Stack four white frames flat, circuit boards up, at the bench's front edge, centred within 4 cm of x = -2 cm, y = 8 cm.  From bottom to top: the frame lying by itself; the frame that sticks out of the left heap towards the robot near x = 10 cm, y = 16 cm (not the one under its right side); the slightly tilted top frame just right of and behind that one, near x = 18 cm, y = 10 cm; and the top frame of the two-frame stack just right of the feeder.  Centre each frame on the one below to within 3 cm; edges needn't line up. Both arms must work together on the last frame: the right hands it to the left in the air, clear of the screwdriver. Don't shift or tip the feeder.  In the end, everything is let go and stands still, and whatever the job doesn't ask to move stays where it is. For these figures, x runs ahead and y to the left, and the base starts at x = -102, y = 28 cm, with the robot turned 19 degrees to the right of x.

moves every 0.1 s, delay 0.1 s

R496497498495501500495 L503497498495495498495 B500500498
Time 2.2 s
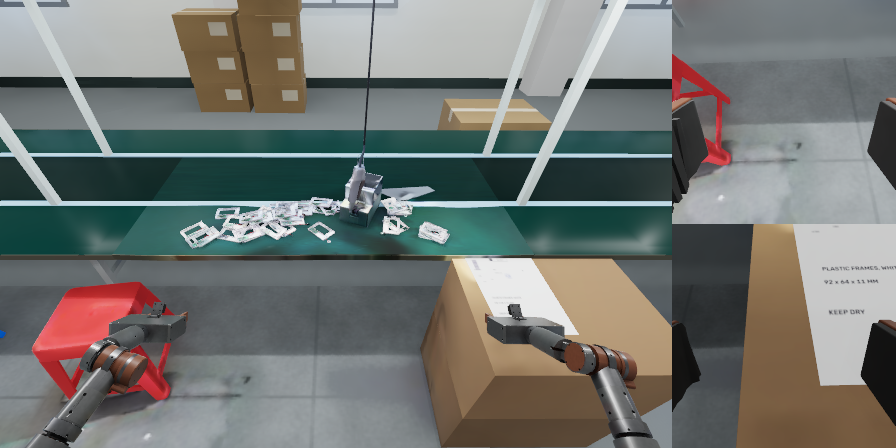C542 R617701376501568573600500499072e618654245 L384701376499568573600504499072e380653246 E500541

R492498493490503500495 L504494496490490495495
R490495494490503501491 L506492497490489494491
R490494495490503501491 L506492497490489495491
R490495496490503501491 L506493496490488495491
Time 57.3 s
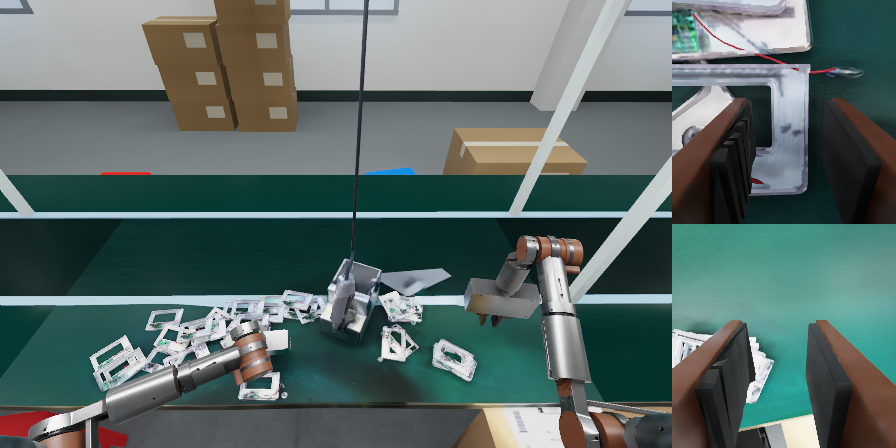C541 R601689367508599507598494481023e598643289 L453714361496594534599501511028e394645290 E500541

L500502501
L500501500
L500502501
L500502501
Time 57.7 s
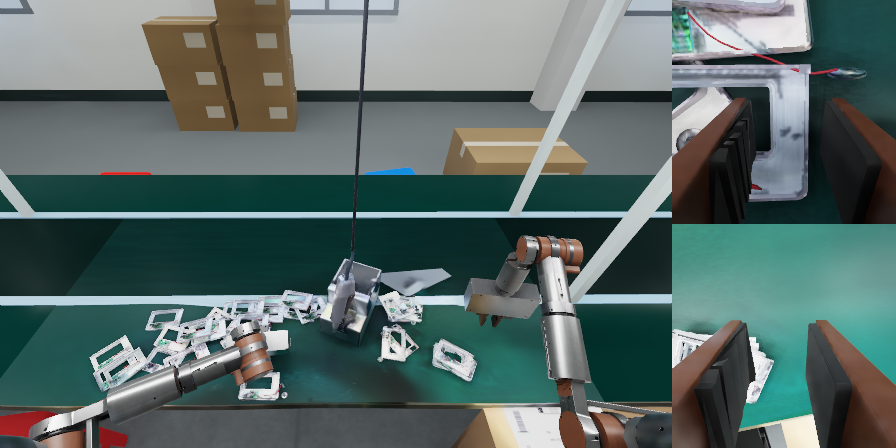C541 R601689367508599507598494481023e597643289 L453715361496594534599501510028e394645290 E500541

L499501500
L500502501
hold
hold
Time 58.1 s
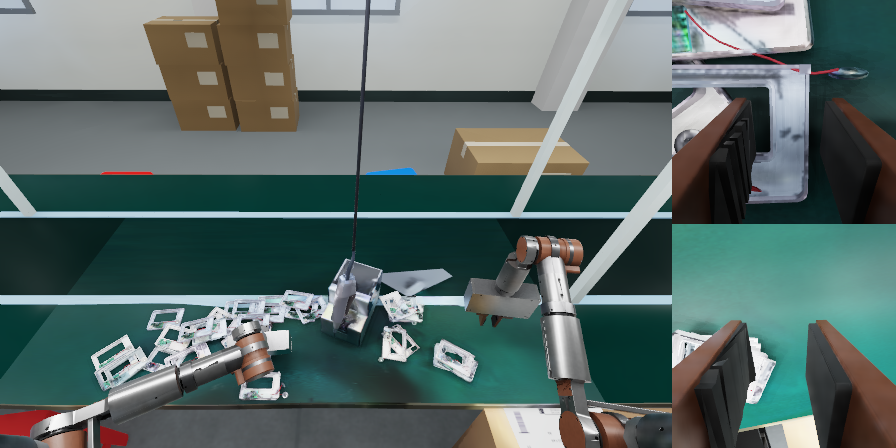C541 R601689367508599507598494481023e598643289 L453716361496594534599501510028e394645290 E500541

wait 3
L499501503
L499501505
L500502504
L500504503
L500504503
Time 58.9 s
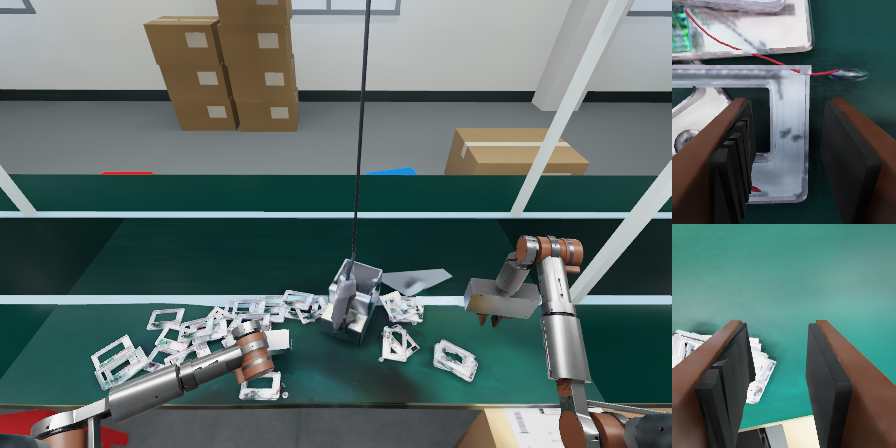C541 R601689367508599507598494481023e598643289 L454716361496594534599500510028e394645290 E500541

L499505503
L499505503500500500495
L500500500500500500495 B500500500
L500500500500500500491
L499505503500500500491
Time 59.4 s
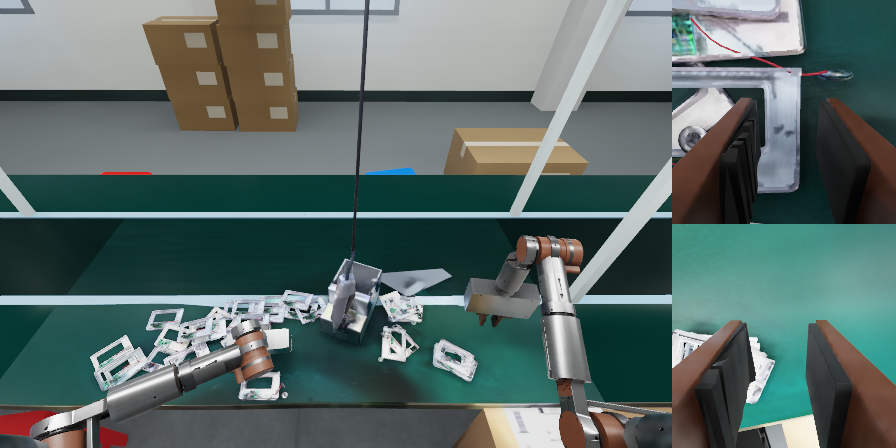C541 R601689367508599507598494481023e597643289 L454714361496594534599501510021e394645290 E500541

L499501501500500500491
L500499500500500500492
L500499500500500500494
L500500500500500500495
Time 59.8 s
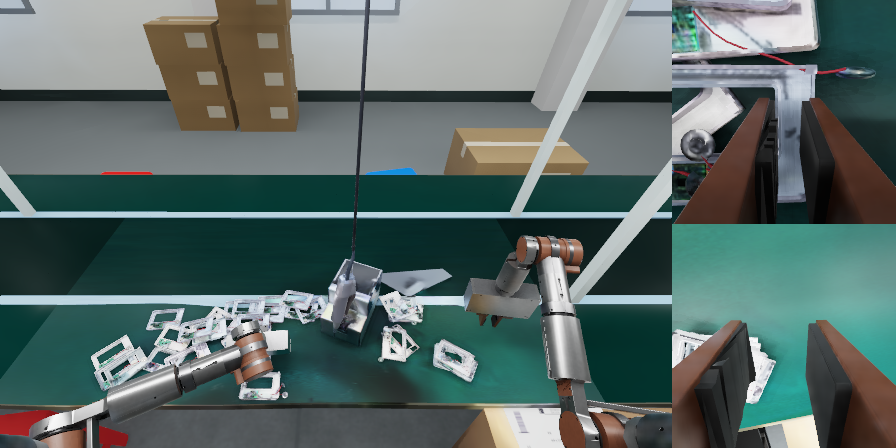C541 R601689367508599507598494481023e597643289 L452715361495594534599502510008e394645290 E500541

L500500500500500500495
hold
hold
hold
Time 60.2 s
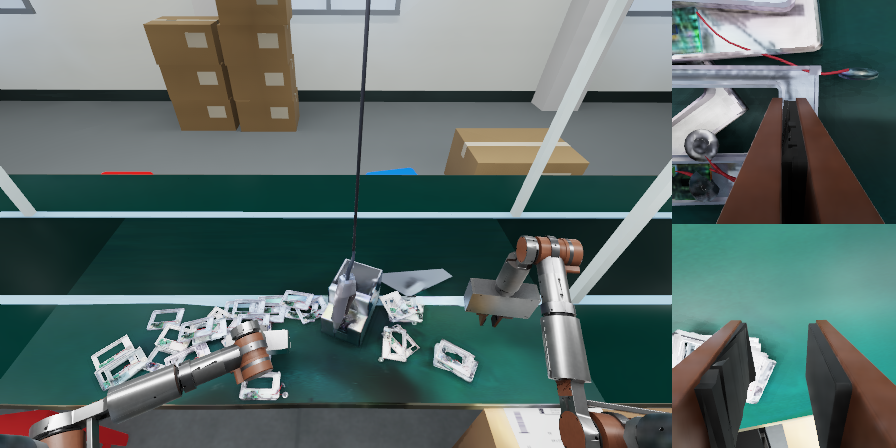C541 R601689367508599507598494481023e597643289 L453715361495594534599501510000e394645290 E500541

L500498500
L500495501
L501497502500500500529
L501499503500499500529
L500499502500499500512
L500500502
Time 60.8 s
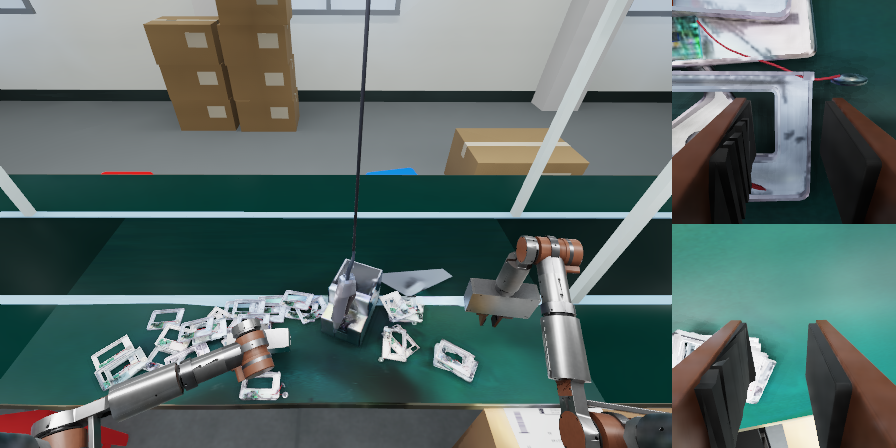C541 R601689367508599507598494481023e597643289 L453714362495594534599501510028e394645291 E500541

L501500502
L501499502
L500499502
L500501501
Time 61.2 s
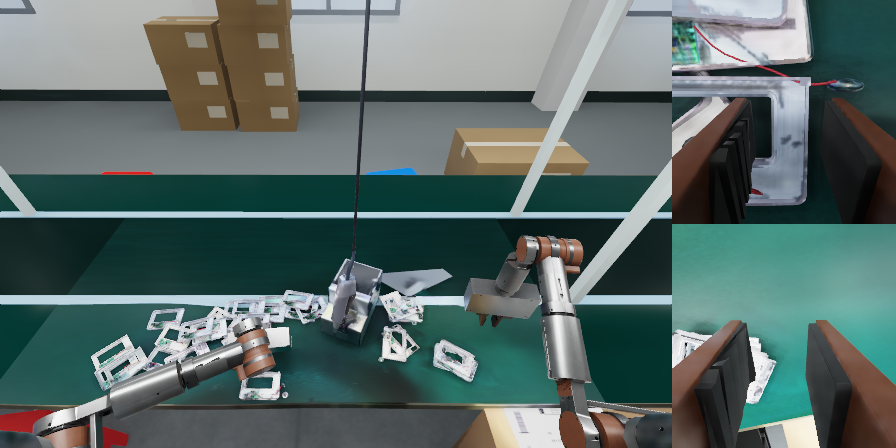C541 R601689367508599507598494481023e597643289 L453714363495594534599501511028e395645291 E500541

L500502500
hold
L500501501
L500502501
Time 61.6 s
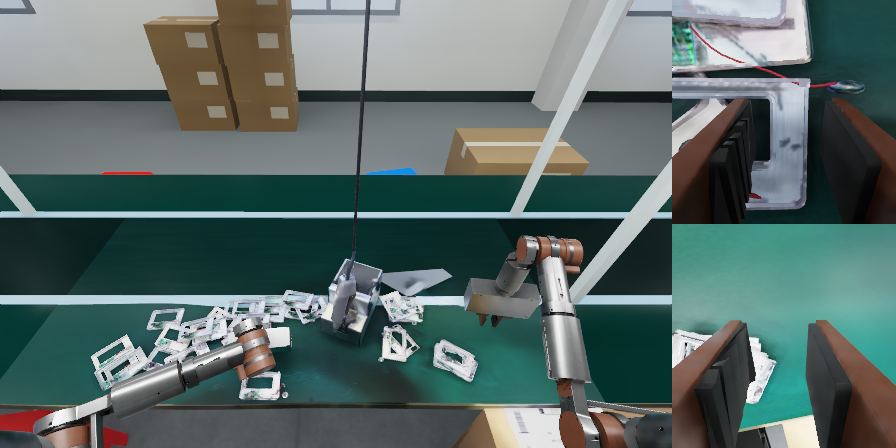C541 R601689367508599507598494481023e597643289 L453715363495594534599501510028e395645291 E500541

hold
L500501500
L500501500
hold
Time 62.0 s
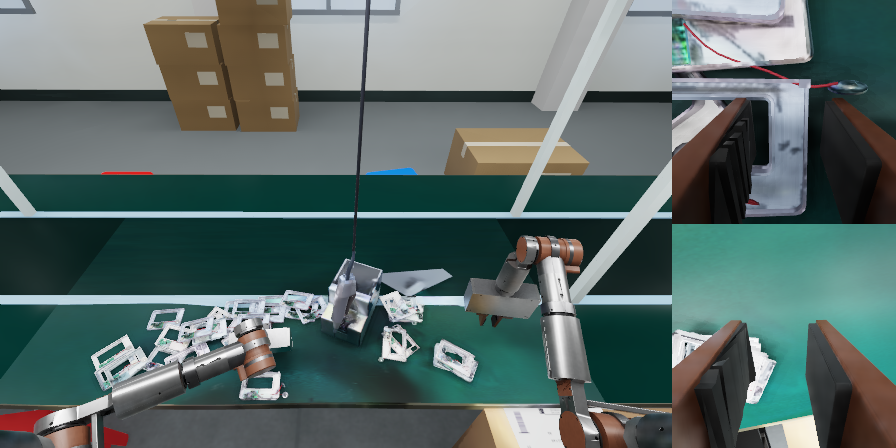C541 R601689367508599507598494481023e597643289 L454716363495594534599501510028e395644291 E500541

hold
hold
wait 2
L500494500
L500488500
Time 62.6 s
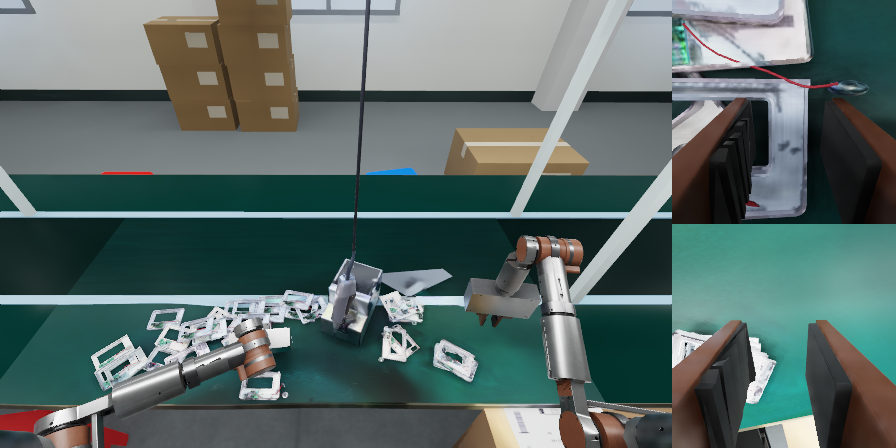C541 R601689367508599507598494481023e597643289 L454716363495594534599501510028e395644291 E500541

L500492500
L495496500500500499495
L489495499500500499495
L487494499500500500491
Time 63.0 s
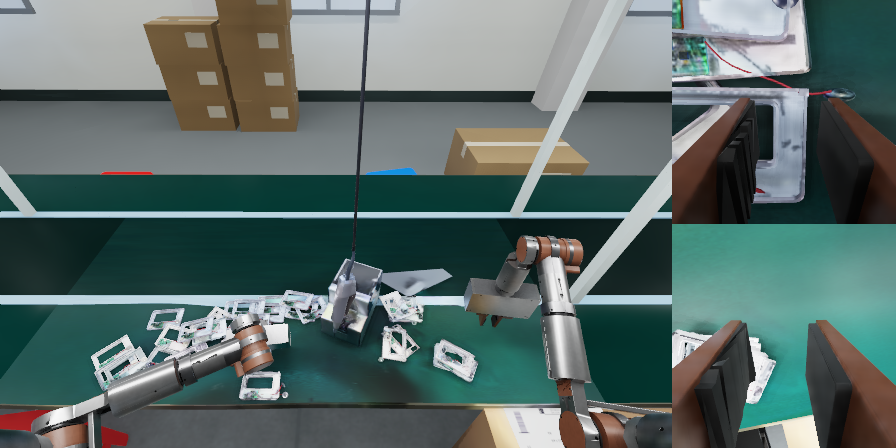C541 R601689367508599507598494481023e597643289 L452712363496594534599500511024e393644292 E500541

L489495498500500500491
L489497497500500500491
L487500496500501500492
L487500496500501500494
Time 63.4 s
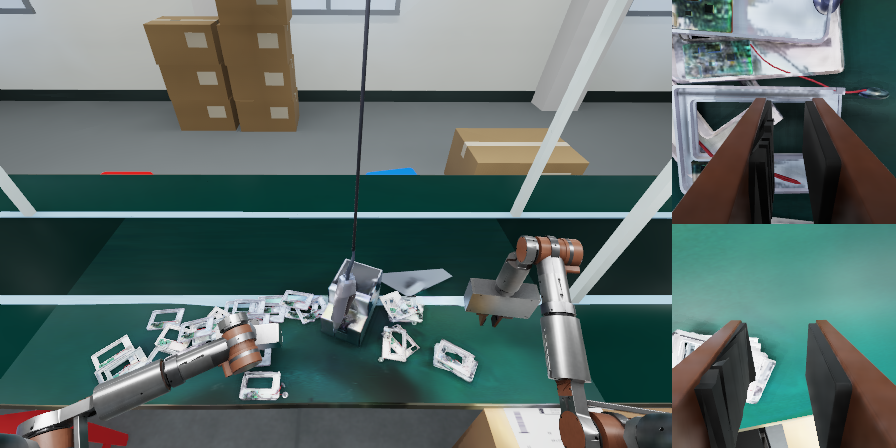C541 R601689367508599507598494481023e597643289 L447710362496594534599500511011e389645290 E500541

L486500496500500500495
L487500496500500500495
L487500496
L487500495
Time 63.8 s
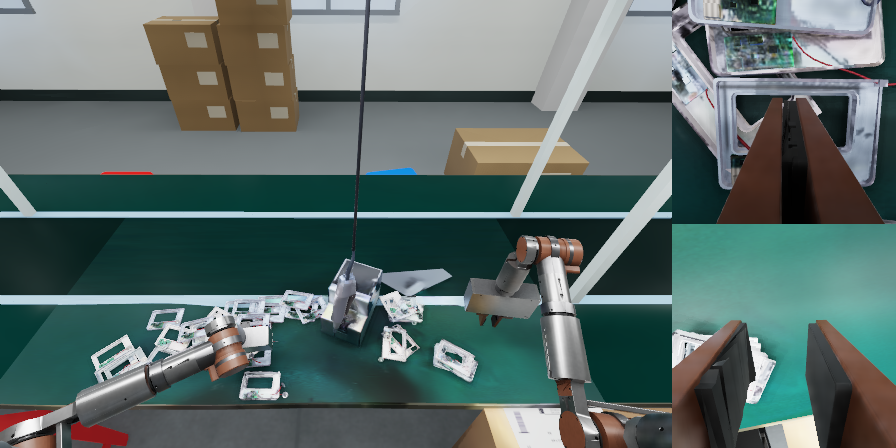C541 R601689367508599507598494481023e597643289 L442710361497594534599500510000e383645288 E500541

L487500495
L488500496
L488500497
L489499497
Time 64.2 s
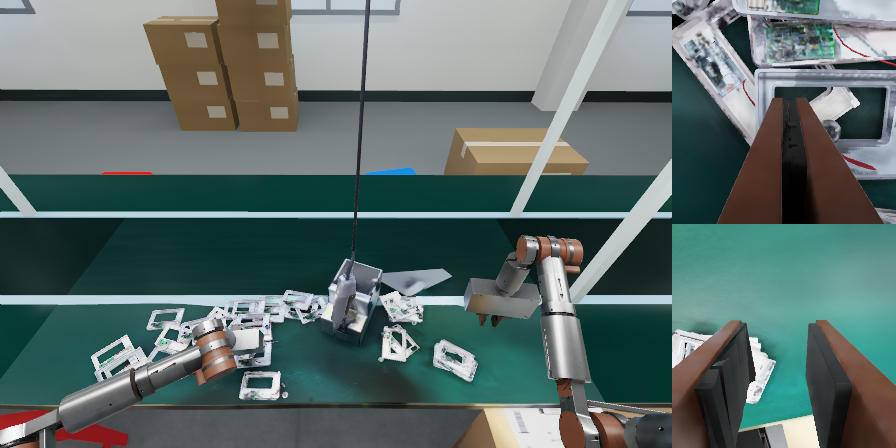C541 R601689367508599507598494481023e597643289 L436710359496594534599500510000e378646286 E500541

L491499497
L492500497
L494500498
L494501498
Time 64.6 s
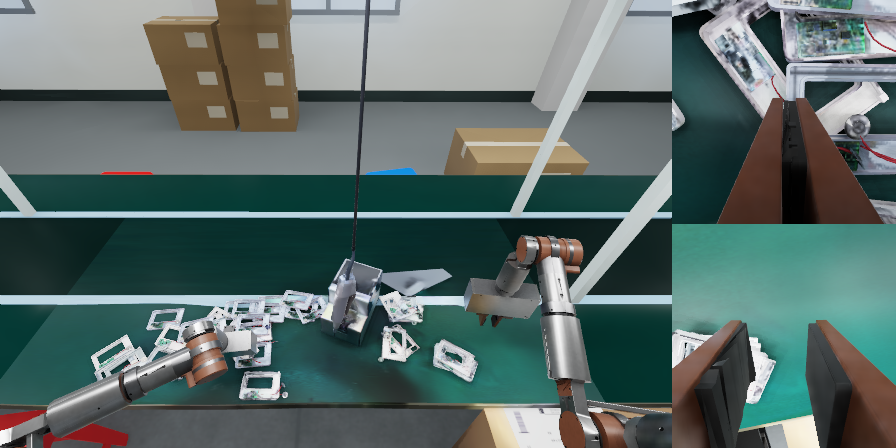C541 R601689367508599507598494481023e597643289 L433710358496594534599500511000e375646284 E500541

L494503499
L495503499
L495502499
L496502499
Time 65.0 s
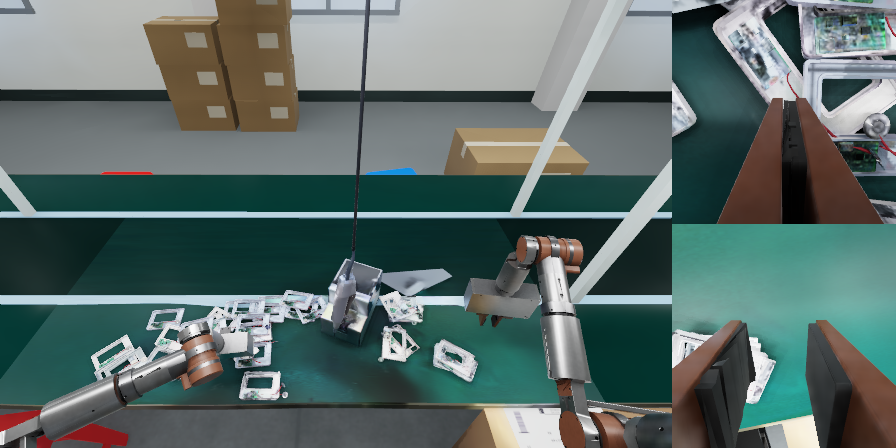C541 R601689367508599507598494481023e597643289 L430711357496594534599500511000e373646284 E500541

L496502499
L496502499
L497501500
hold
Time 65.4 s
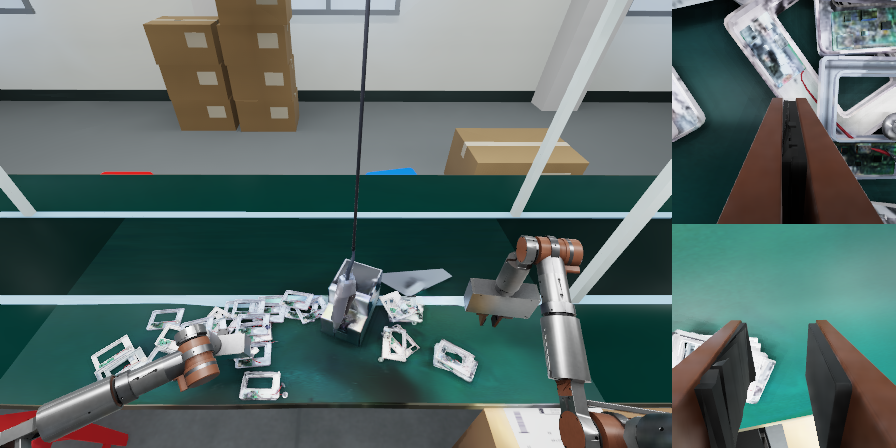C541 R601689367508599507598494481023e597643289 L429712357496594534599500511000e372646283 E500541

L499501500
L499502500
L500502500
L500502499
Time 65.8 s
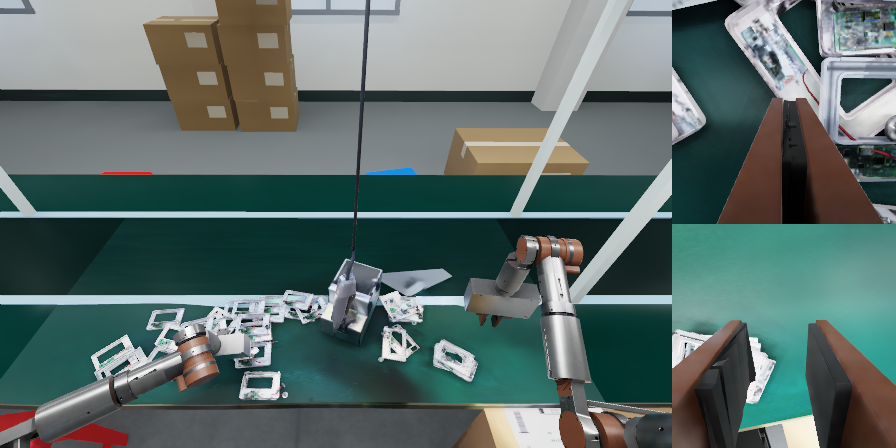C541 R601689367508599507598494481023e597643289 L428713357497594534599500511000e371646283 E500541

L500502499
L500503500
L500502500
L500502500
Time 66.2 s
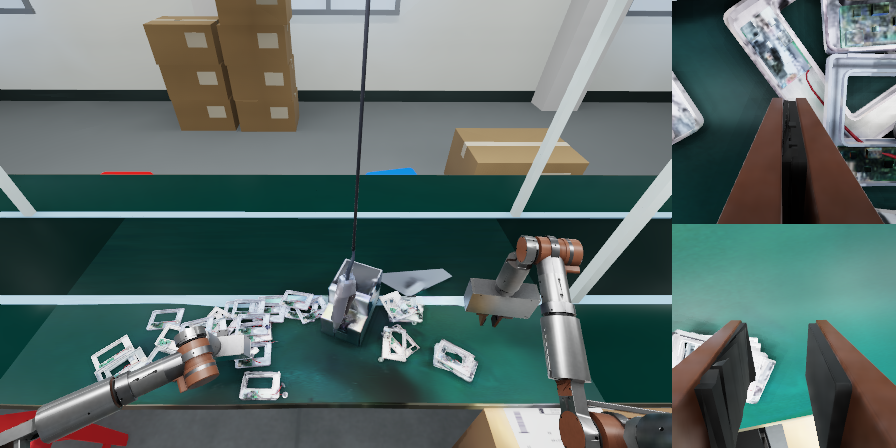C541 R601689367508599507598494481023e597643289 L428714357496594534599500510000e371646283 E500541

hold
L500502500
L500502500
L500502500
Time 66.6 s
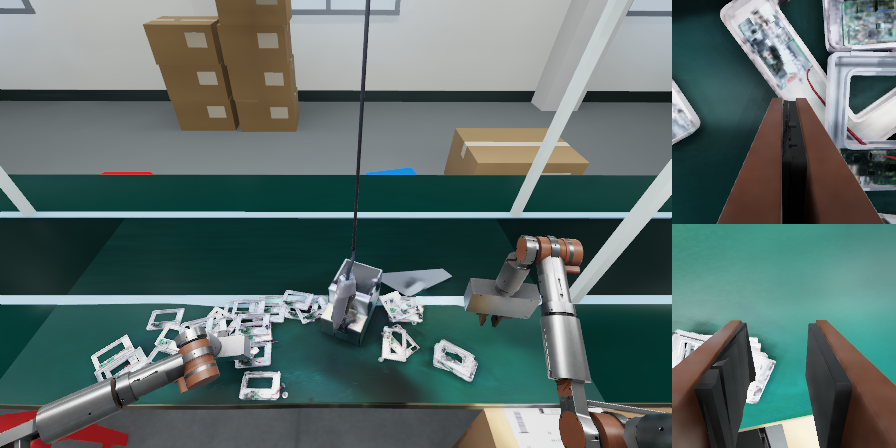C541 R601689367508599507598494481023e597643289 L428715357496594534599500510000e371646282 E500541

hold
hold
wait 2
L505500500
L510500501
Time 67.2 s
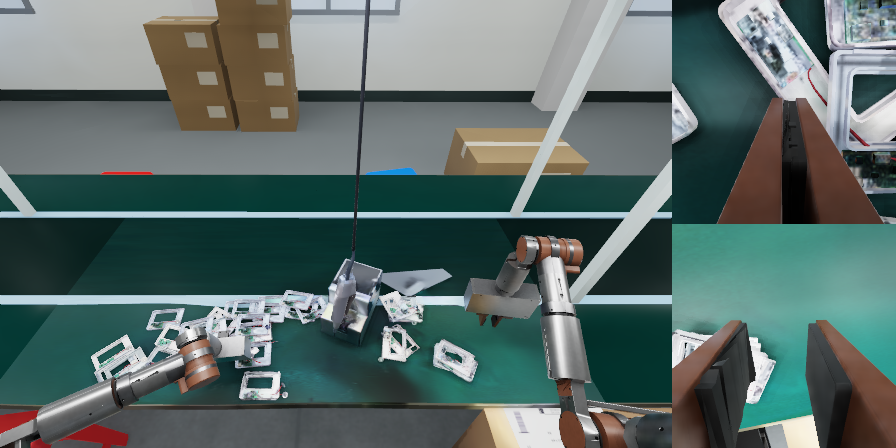C541 R601689367508599507598494481023e597643289 L428715357496594534599500510000e372646283 E500541

L512499502
L512499502
L513500501
L513500501
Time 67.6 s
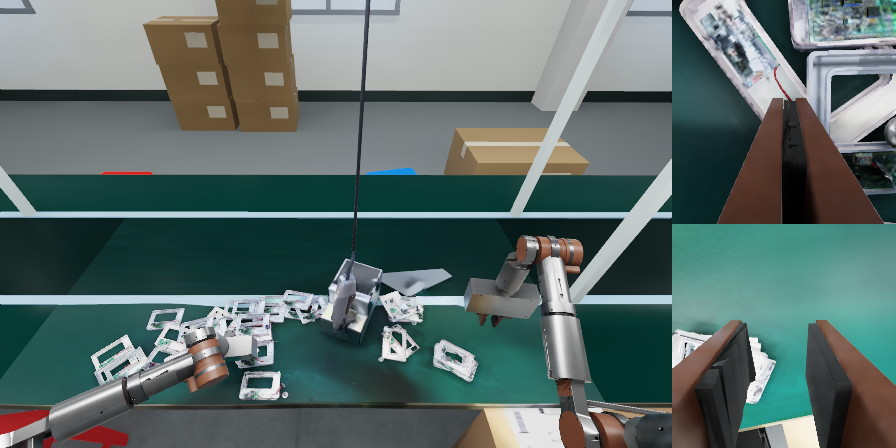C541 R601689367508599507598494481023e597643289 L433716358496594534599500511000e376646283 E500541

L513499502
L513499502
L507500501
L506500501
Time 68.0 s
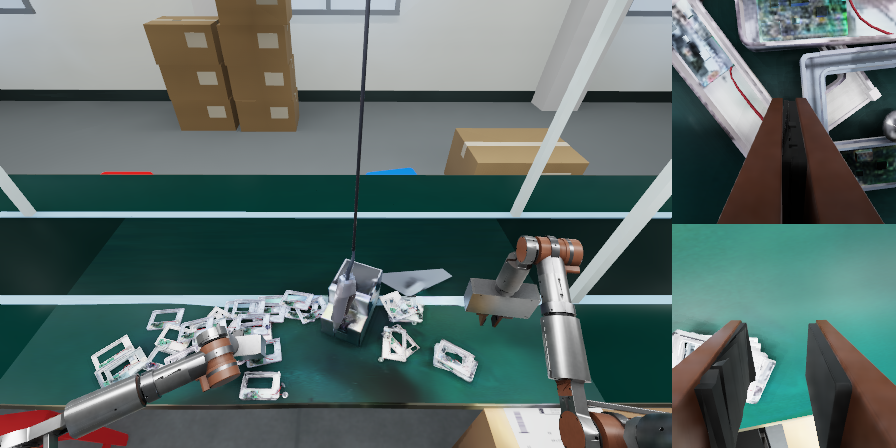C541 R601689367508599507598494481023e597643289 L438716358496594534599500511000e380647285 E500541

L509500501
L508499501
L503493501
L499488500
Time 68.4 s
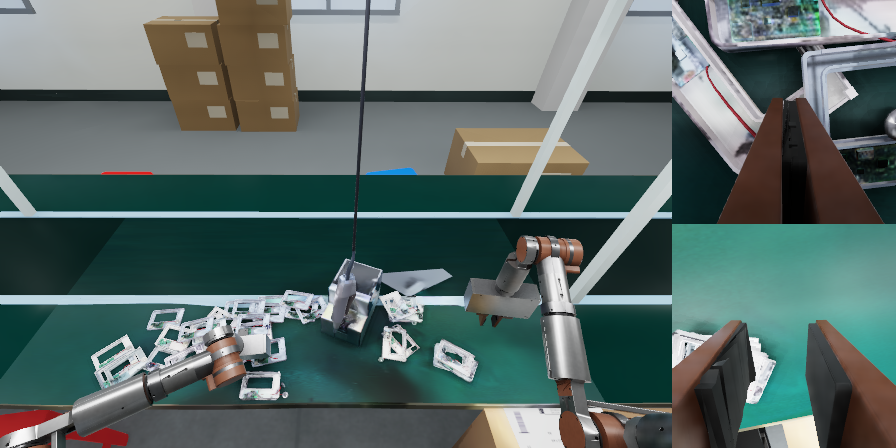C541 R601689367508599507598494481023e597643289 L440715358496594534599500511000e382647286 E500541

L499492500
L501492500500500500540
L503489500500500500540
L504487501500500500540
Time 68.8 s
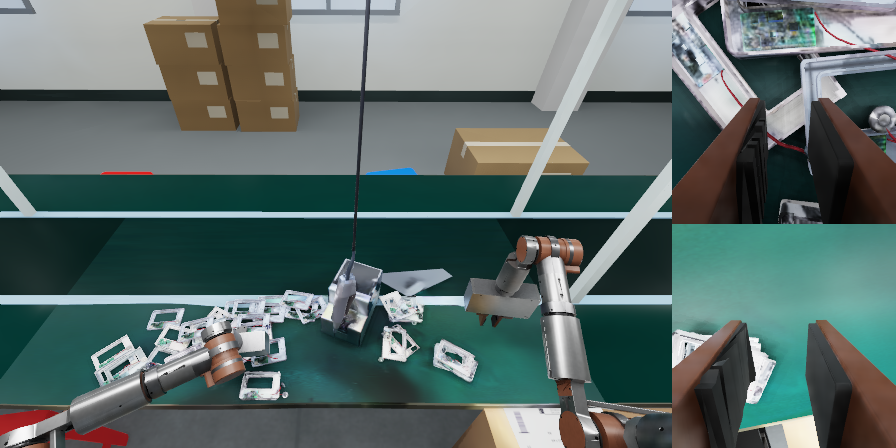C541 R601689367508599507598494481023e597643289 L440711358496594534599500511028e382646286 E500541

L504487501500500500532
L503492501501500500518
L501498500
hold
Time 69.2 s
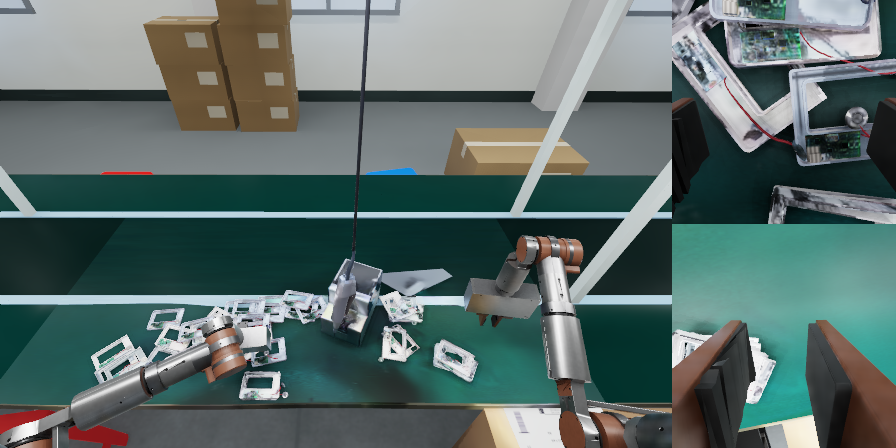C541 R601689367508599507598494481023e597643289 L442707359496594534599500511071e384646287 E500541

hold
L500499502500499499500e502499501
L501498506500494498500e506499502
L501497511500487497500e512499503
L502496515501482495500e518500503
L504495518501478493500e522500502
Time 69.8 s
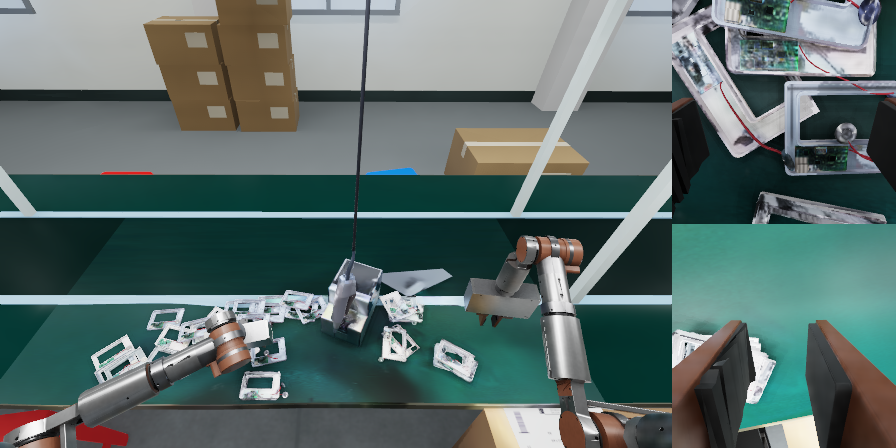C541 R601689367508599507598494481023e597643289 L442707362495594534597496524071e387646288 E500541

L505496518500474492500e526498503
L506496516500470492500e529497504
L508497513499468491500e532496503
L510499510498468490500e534495502
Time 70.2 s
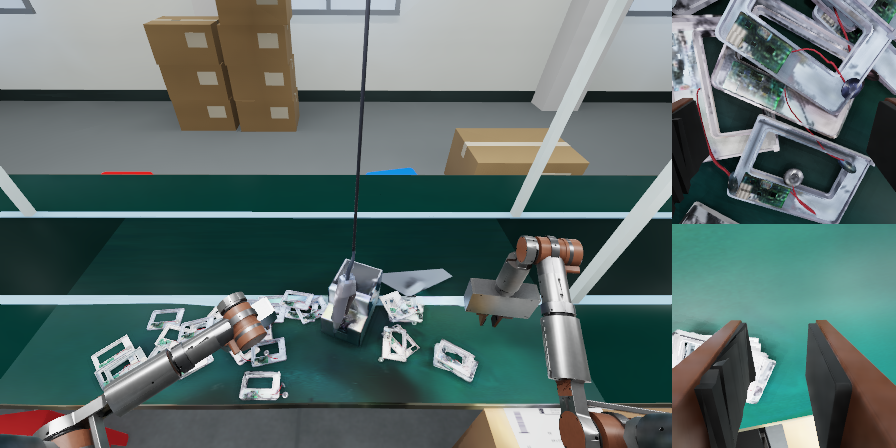C541 R601689367508599507598494481023e597643289 L444705369492595531577486563071e399645289 E500541

L511501506497468491500e535494501
L515502501496468491500e536492501
L518503497496468491500e534491501
L520504492495471492500e532490500
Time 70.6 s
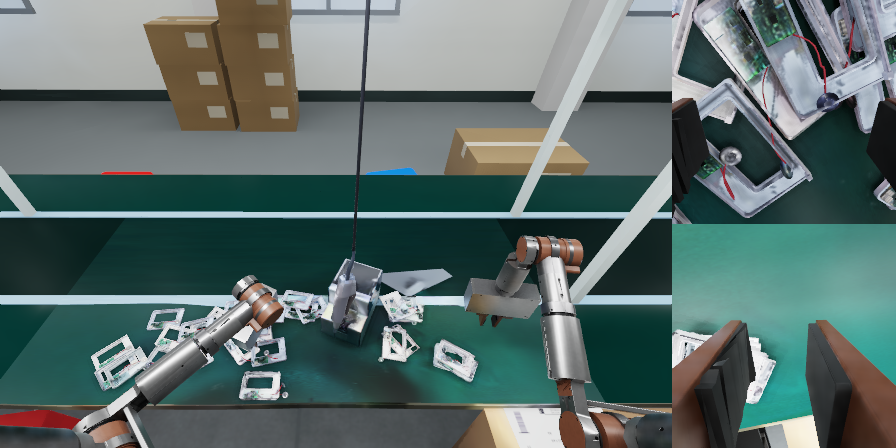C541 R601689367508599507598494481023e597643289 L449706371492597522534482592071e413642289 E500541

L521505488494474493500e531489499
L521504487494477494500e528489499
L521503487494480496500e524490500
L518502488495484497500e519491500
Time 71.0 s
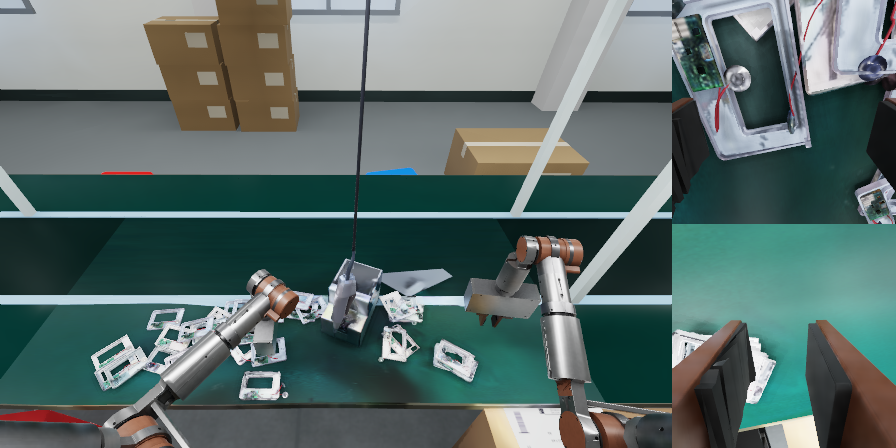C541 R601689367508599507598494481023e597643289 L458709365494599511494489599071e425639289 E500541

L514501491497489498500e514493499
L508501494498494499500e508496499
L503500498e503498500
hold
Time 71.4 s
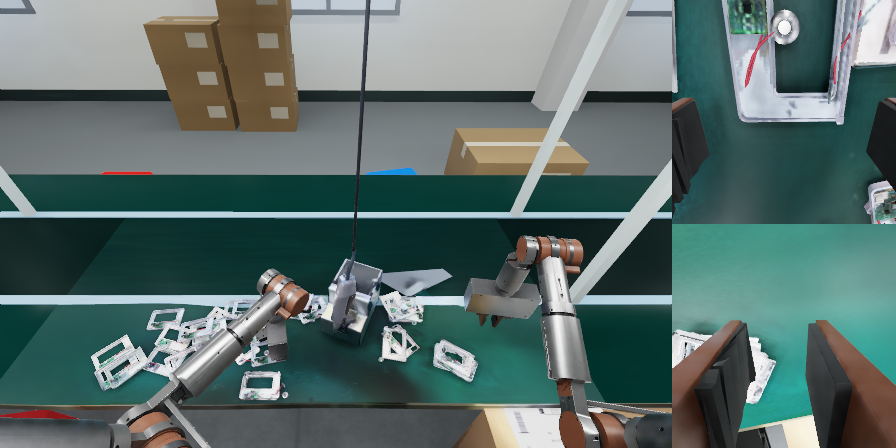C541 R601689367508599507598494481023e597643289 L463709362496600506480493598071e431636289 E500541

hold
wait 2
L500502500
L499503500
L499503500e486503506
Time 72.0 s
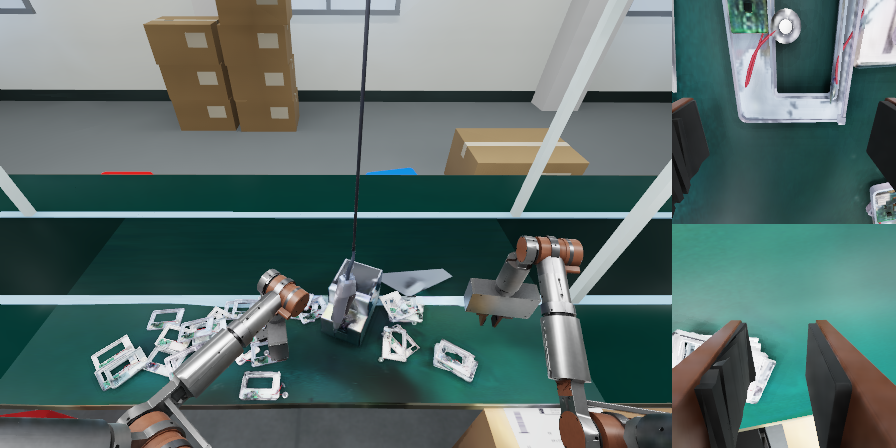C541 R601689367508599507598494481023e597643289 L463710362496600506480494598071e430636289 E500541

L500504501e482504508
L499503501501500500500
L498503500
L499502501
